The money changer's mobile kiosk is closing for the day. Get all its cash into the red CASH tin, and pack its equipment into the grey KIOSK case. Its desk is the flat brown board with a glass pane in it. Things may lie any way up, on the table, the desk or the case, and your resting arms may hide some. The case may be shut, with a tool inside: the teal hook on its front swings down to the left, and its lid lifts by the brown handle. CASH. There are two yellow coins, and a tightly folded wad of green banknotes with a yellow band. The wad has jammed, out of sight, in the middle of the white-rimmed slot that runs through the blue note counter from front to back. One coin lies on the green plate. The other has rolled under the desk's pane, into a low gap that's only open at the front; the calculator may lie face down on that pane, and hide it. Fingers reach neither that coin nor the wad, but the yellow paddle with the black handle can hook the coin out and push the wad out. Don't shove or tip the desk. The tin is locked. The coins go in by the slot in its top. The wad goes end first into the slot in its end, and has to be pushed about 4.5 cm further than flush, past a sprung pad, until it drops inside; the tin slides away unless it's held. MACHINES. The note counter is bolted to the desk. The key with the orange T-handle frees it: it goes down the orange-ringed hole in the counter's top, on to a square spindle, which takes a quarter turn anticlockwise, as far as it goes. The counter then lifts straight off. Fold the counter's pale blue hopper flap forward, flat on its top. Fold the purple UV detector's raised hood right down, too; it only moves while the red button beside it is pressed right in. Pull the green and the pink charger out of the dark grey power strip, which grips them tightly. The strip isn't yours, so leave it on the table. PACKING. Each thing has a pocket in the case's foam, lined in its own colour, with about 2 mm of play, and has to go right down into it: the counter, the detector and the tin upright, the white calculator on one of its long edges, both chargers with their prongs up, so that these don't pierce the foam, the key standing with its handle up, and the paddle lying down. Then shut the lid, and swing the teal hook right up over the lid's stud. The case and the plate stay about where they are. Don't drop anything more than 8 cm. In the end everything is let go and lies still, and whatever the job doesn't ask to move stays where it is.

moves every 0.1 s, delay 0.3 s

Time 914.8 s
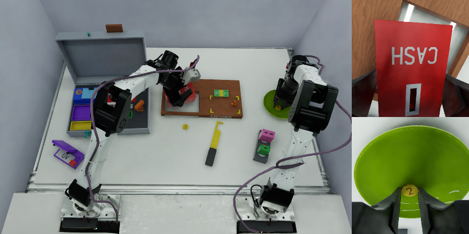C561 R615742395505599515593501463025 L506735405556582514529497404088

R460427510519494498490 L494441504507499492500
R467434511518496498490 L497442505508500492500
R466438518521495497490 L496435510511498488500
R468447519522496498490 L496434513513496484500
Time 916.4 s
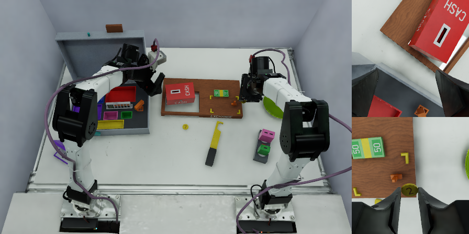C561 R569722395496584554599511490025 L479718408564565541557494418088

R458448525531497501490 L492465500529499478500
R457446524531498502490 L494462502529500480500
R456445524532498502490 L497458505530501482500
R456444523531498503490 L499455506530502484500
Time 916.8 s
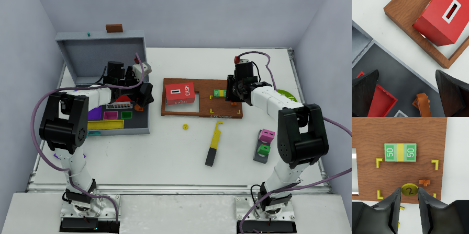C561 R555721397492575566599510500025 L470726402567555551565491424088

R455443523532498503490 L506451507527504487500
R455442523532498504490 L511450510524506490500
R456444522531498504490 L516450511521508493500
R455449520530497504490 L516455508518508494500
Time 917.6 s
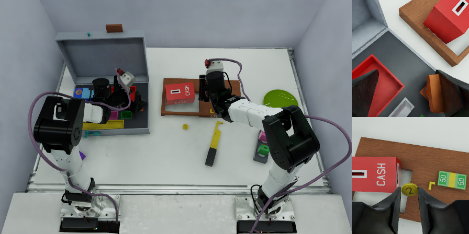C561 R527713402481547586598508517025 L464725402569536563569494428088

R458470515527497504490 L506481503508503498500
R462472513526498505490 L504493501504502499500
R468469513524499506490 L502501501
R473464513523500507490 L501504500
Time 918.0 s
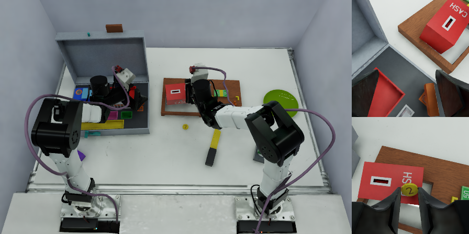C561 R514716404475534591597503525025 L466716403573526563565499424088

R477463512521500507490 L501506499
R481465511517500506490 L500506499
R484469509514500505490 L500506499
R487473508511500504490 L499506499
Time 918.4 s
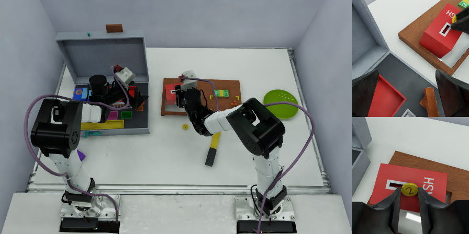C561 R506719405472522594596500529025 L467715403574524563564501424088

R489476507510501504490 L499506500
R490478506509501503490 L499506500
R491480505508501503490 L499506500
R492483504506501503490 L499505500
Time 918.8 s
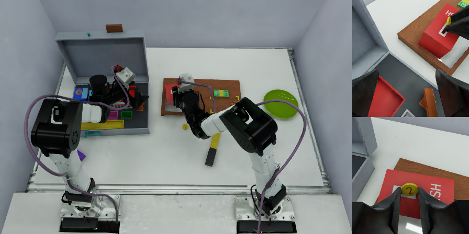C561 R504719406471515594596500530025 L467715403574524563564501423088

R493484503505501502490 L499504500
R493484503505500502490 L499502500
R493483503504500502490 L499502500
R494483503504500501490
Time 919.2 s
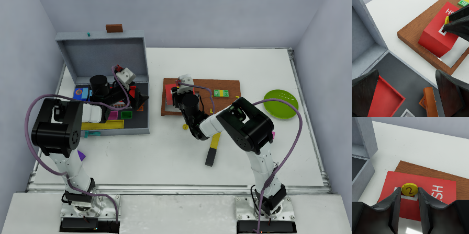C561 R503719407472512595596499529025 L467716403574525562564501423088

R494484503503500501490
R494484503503500501490
R494484503503500501490
R494484503503500502490
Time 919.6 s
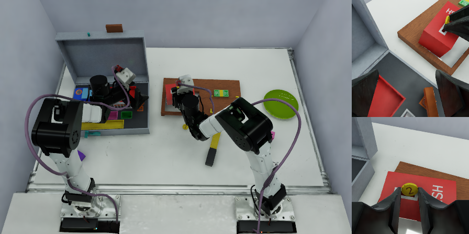C561 R503719407472511595596499528025 L467716403574525563565501424088

R496485503503500502490
R498486502503500502490
R500488502503500502490
R500489501503500502490
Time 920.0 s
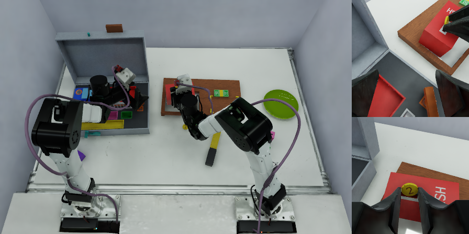C561 R502718407471511595596499529025 L467716403574525563565500424088

R500490501502500502490
R500490501502500502490
R500490501502500502490
R500490501502500502490
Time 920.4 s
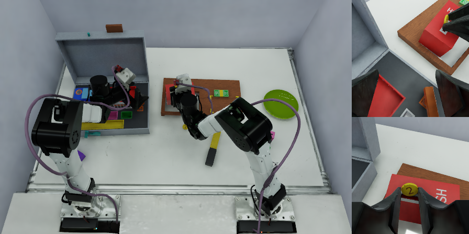C561 R501718407471511595596499529025 L467716403574525563565500424088

R500491501
R500494501
R500497501
hold
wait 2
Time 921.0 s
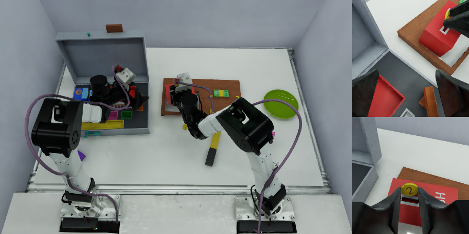C561 R501715407471509595596500529025 L467716403574525563565500424088

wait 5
R501502499502504501490
R502502497505507501490
R502503496507511502490
R501508494508513501490
R502515493507514500490
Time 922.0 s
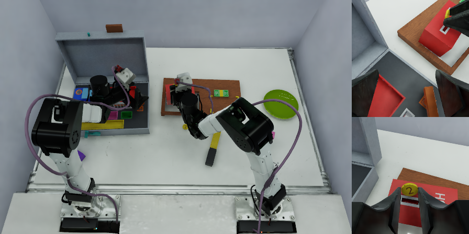C561 R502714408473506596596500527025 L467716403574525563565500424088

R504516494507514500490
R506512496505511500490
R506509498503508500490
R505509499501505499490
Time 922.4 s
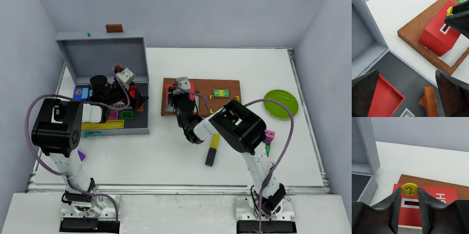C561 R501713406482497598598500518025 L467716403574525563565500424088

R502511499499503498490
R500515498498501497490
R500517497497501497490
R499517497497500497490
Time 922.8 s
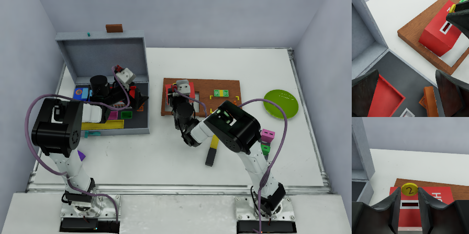C561 R502711406489492599599502511025 L467716403574525563565500424088

R499513497498500498490
R499507498
R499503499
hold
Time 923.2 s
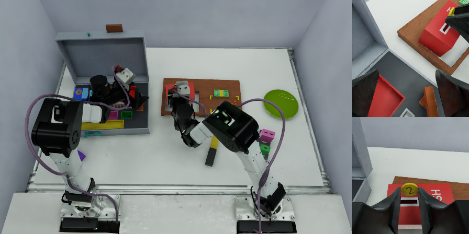C561 R502715406490494599599500511025 L467716403574525563565500424088

hold
R500503500
R501506501
R501507501
R501506501
R501504502
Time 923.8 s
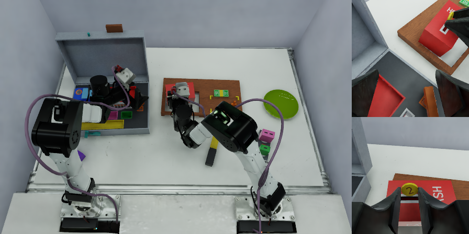C561 R502716405489494599599500511025 L467716403574525563565500424088

R500502502
R500502503
R501503503
R501503502
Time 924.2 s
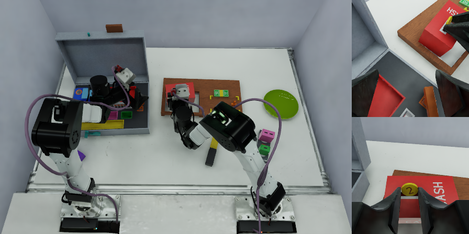C561 R502719405489495599599499511025 L467716403574525563565500424088

R501504501
R501504500
R501504500
R501504500
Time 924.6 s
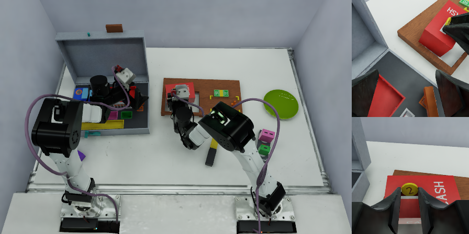C561 R502719405489494599599500511025 L467716403574525563565500424088

R500503500
R501502500
R501502501
R501502501
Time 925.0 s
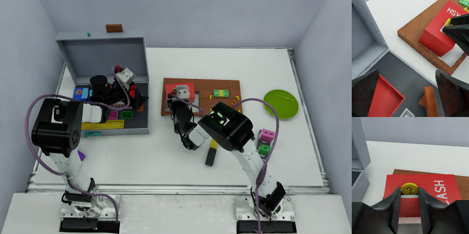C561 R502720405489494599599500511025 L467716403574525563565500424088

R501502501
R500502501
R501502501
R501502501
R501502500
R501502500
R501502500
R501502501
R501502501
R501502500
R501502500
R501502500
R501502500
R501502500
R501502500499500499519 L494490500497495501500
R500502500499500499519 L487480499495490502500
R500502500499500499517 L480467499492485503500
L476453500493482504500
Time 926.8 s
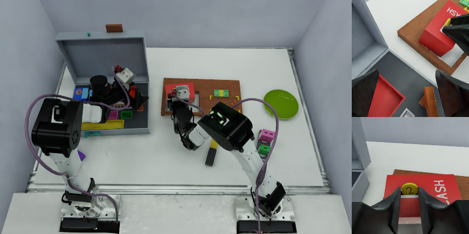C561 R502720405490493599599500511026 L467716403573526563565500424088

R500499500 L473449501492480504500
R500496500 L472452502490478504500
R500488500 L473459500489479504500
R500480500 L474465498488479504500
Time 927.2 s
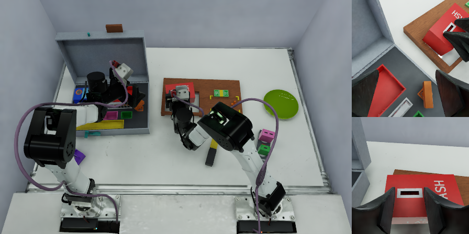C561 R502720405489493599599500511043 L462707402564532570574497433088

R501472495497499497500 L481477497491485503500
R501464489496497497500 L487486497494490502500
R502465479492494495500 L492492497496494501500
R501469471490491493500 L495491499499496501500
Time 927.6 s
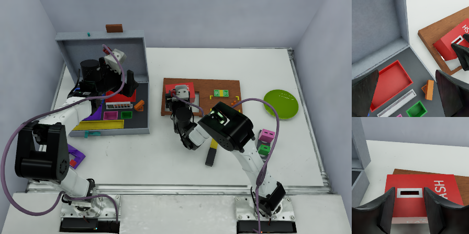C561 R502720405489496599599498511043 L456696403550541577585495448088

R499483468486487491500 L497486501
R497496468484485490500 L498483503503498500500
R496506473482484489500 L499482504504499500500
R497511475481484488500 L499484503504500500500
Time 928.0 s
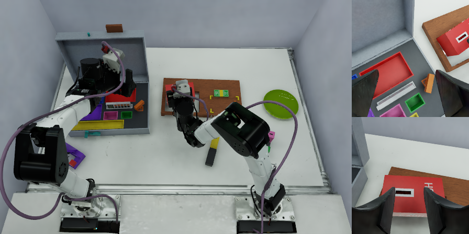C561 R505712400485506599598491515043 L454698401546546576587493452088

R498512477480484488500 L500491502
R500510478480485488500
R501507480481485489500 L500502500
R502503483482486490500 L500502500
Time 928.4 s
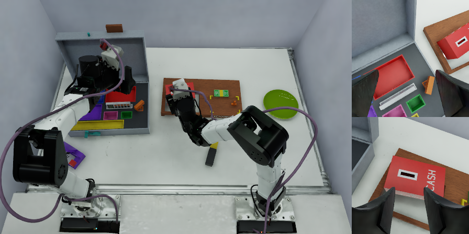C561 R504715393473527592593482532043 L454693402545543578588494452088

R501499484483485490500 L500502500
R500497484483485490500 L500502500
R500497483483485489500 L500502500
R501497482484485489500
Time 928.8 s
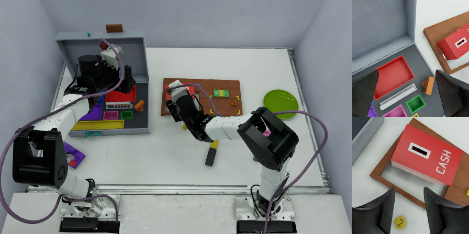C561 R505722387467550580585479548043 L454693402545543578588494452088

R502498481483485489500 L500502500
R504499481483485488500
R504500481483485488500
R504505481482484488500
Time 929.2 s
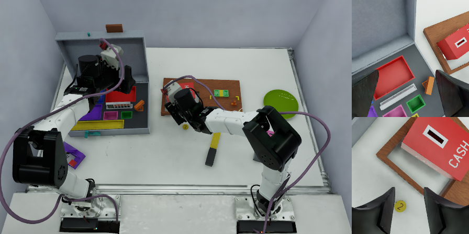C561 R505725382465568565575479563043 L454693402545543578588494452088

R506512479481484487500
R508516477480484486500
R508514478480485486500
R507511479480485486500
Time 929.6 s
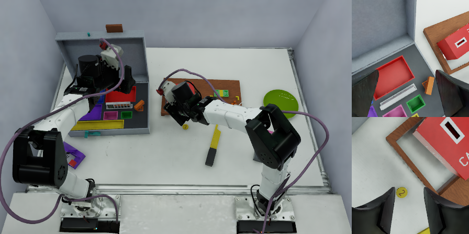C561 R506725379466581548564482575043 L454693402545543578588494452088

R507511485482486487500
R508511489483488489500
R509511492486490491500
R508507494489492493500
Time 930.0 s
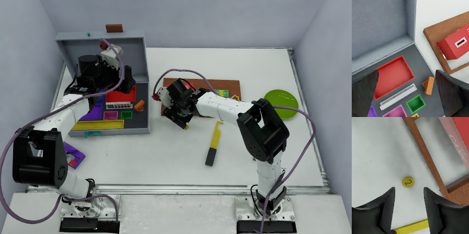C561 R506730375473592528551489585043 L454693402545543578588494452088

R506504496491493495500
R504502498492493496500
R503502500492494497500
R503503500492494497500
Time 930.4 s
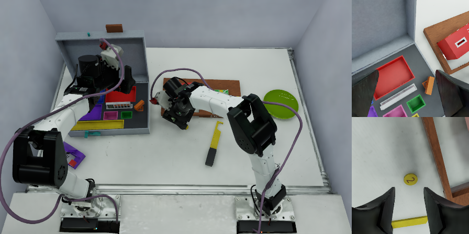C561 R509735373481597515543495590043 L454693402545543578588495452088

R503501498494496498500
R502498497496497499500
R501496497497498500500
R499495498
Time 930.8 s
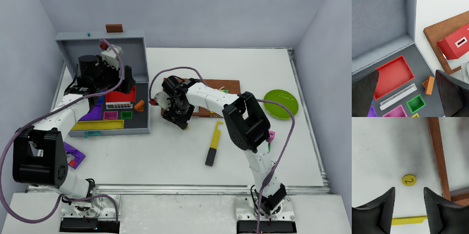C561 R509737375484598508538499592043 L454694402545544578588495452088

R498495499
R498496499
R499496499
R499497500
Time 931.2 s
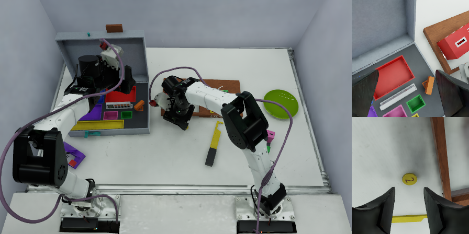C561 R510737374485599506537500593043 L454694402545544578588494452088

R500497501
R500498501
R500498501
hold
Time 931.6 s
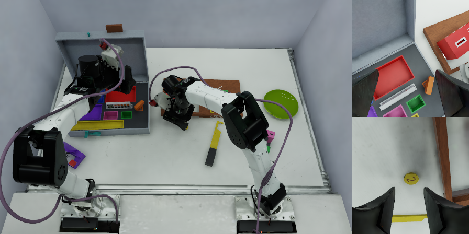C561 R510736373484599505537501593043 L454694402545544578588494452088

hold
R500503501
R501507501
R501512502
R501515502
R501516501501501500500
R502519499
R502520498
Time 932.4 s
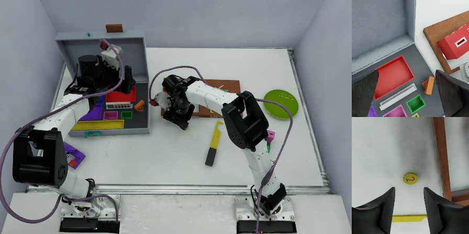C561 R509736374483598506537501593043 L454694402545544578588494452088

R502520499
R501520499
R501520499
R502517499
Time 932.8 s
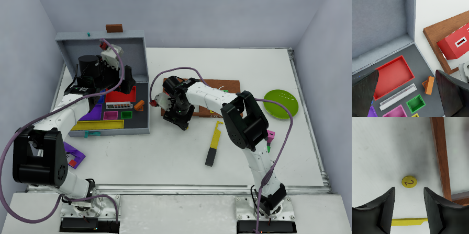C561 R510739374483598506537501593043 L454694402545544578588494452088

R502514498
R502512498
R502511498
R503511498
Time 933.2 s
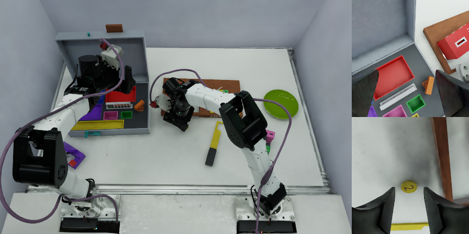C561 R509741375483598506537501593043 L454694402545544578588494452088

R503511498
R503510498
R502506499
R501504500
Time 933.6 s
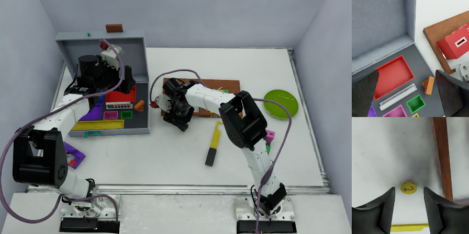C561 R510742374483598506537501593043 L454694402545544578588494452088

R501504500
R501504500
R501504500
R501504500
R501504500
R501504500
R501504500
R501504500
R501503500
R501504500
R501506500
R501506500
R501506500
R501506500
R501506500
R501506500500500499468
R501506500500500499468
R501506499500500499477
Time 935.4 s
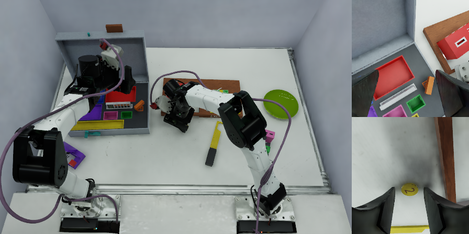C561 R510743374483598506537501593043 L454694402545544578588494452088

R501506498499500499487
R501505498499500499487
R501505498499500499487
R501505498
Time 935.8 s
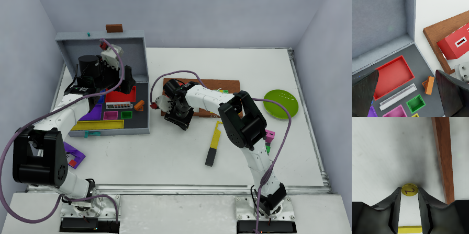C561 R510743375483598507537500593025 L454694402545544578588494452088

R501505498
R501505498
R501505498
R501505498
R501505498
R501505498
R501505498
R501505498
R501505498
R501505498
R501505498
R501505498
R501503498
R501500498
R501491498
R501482498
R500466501503503502490
R499451504506505505490
R496435511512509510490
R494422516518512514490
R494425519521514516490
R492436522522515517490
R491453524522516517490
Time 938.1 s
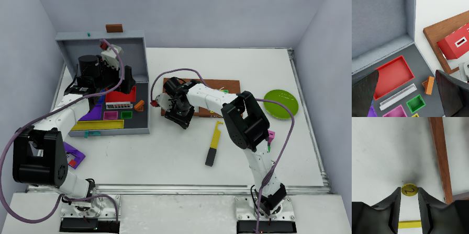C561 R510734375480597512541497591025 L454694402545544578588494452088

R490463525523516518490
R489465527524517519490
R487459530526517520490
R484453533528517522490
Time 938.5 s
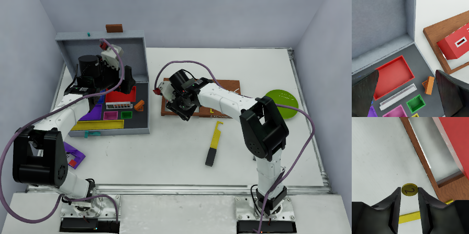C561 R509725378471591530553489584025 L454694402545544578588494452088

R483449534529517523490
R483449534529516523490
R482449533529516523490
R481447532529516523490
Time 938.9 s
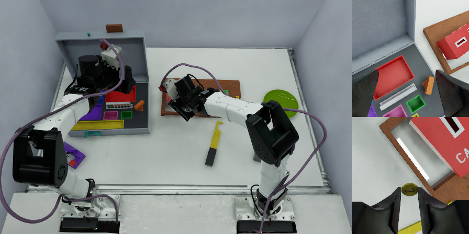C561 R510723382467580550566482573025 L454694402545544578588494452088

R481446530530516523490
R481443529530516524490
R483441528530516524490
R484440528530516525490
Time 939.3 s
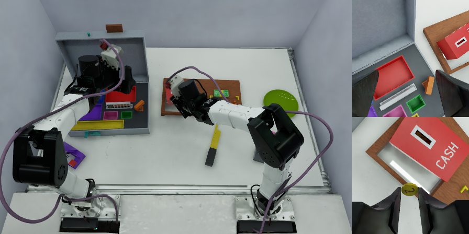C561 R509721388466565568578479559025 L454694402545544578588494452088

R485441528530516524490
R486448526529517524490
R487456524528517523490
R489471522527516523490
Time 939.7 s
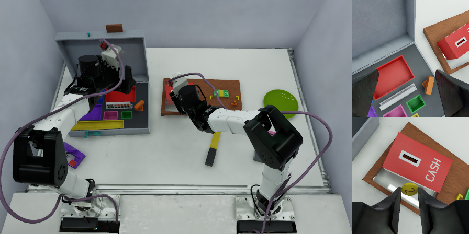C561 R506714394468543585588480543025 L454694402545544578588494452088

R491479520527516523490
R492483518525515522490
R493482515523513521490
R493475512521510519490
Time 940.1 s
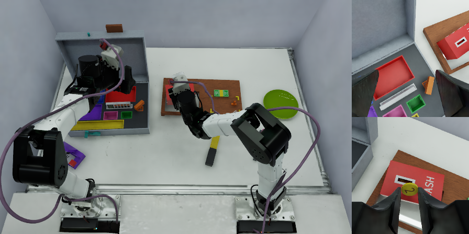C561 R504714400476521595595484527025 L454694402545544578588494452088

R492467510518507516490
R493472508514505512490
R492476506510503509490
R491479505509503508490
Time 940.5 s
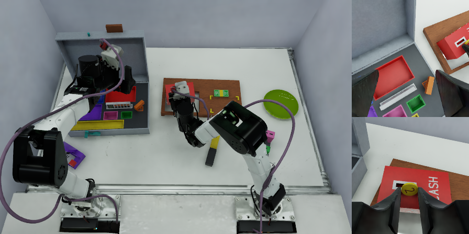C561 R504719403485504599599493516025 L454694402545544578588494452088

R491482505508502506490
R491485505507501505490
R491488504505501504490
R491489503504500503490
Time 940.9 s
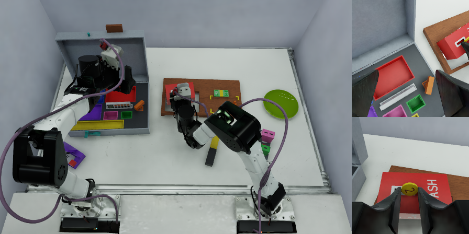C561 R505719404488498599599496512025 L454694402545544578588494452088

R491489502503500502490
R492489502503500502490
R492489502
R492489502
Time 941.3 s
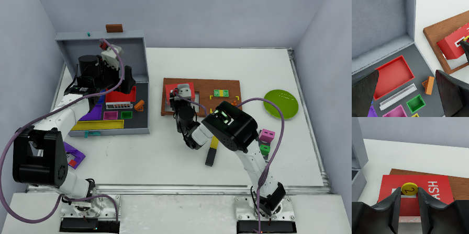C561 R504719405488496599599498512025 L454694402545544578588494452088

R492489502
R492489501
R493490500
R496493500
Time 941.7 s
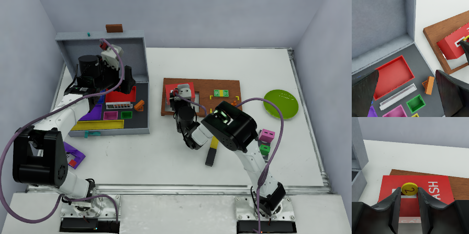C561 R504718405489495599599499511025 L454694402545544578588494452088

R499495500
R501496501
R501496501
R501496501
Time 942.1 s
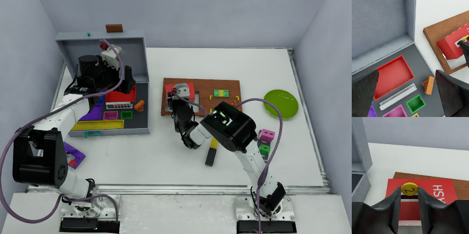C561 R502717405488494599599499512025 L454694402545544578588494452088

R500496501
R500496501
R500496501
R500496501
R500496501
R500497501
R501497500
R501499500499500501490
R501501499
R501503500
R501503500
R501504501
R501506501
R501506501
